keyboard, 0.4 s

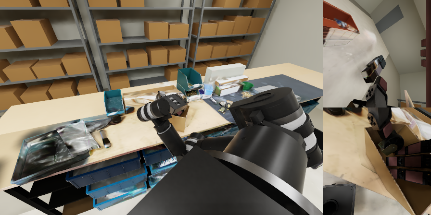R 29 542 665, -31 29 91, 75 66 4, 34, tips -26 92 160, -18 145 171, -39 144 128, -37 163 103. L -593 594 -137, -65 34 68, 76 32 57, 122, tips -34 -91 164, 70 -223 214, 65 -250 189, 62 -267 155. Base. Head -44 38. Camera 655, 0 61 79, 100 -1 0

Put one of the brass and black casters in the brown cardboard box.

R> f23 s1 x1
